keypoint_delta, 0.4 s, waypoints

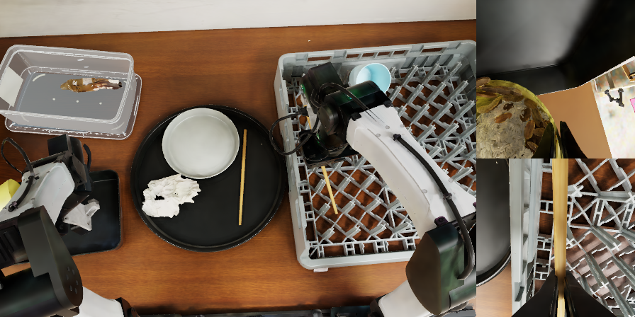R 160 747 295, 1 100 7, 98 -2 20, 7. L -436 803 159, -72 61 -32, 28 -17 -95, 7. Camera 894, -1 93 36, 100 1 0

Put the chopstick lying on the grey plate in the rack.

R555492499502500499489502496 L514513496472462502476461489
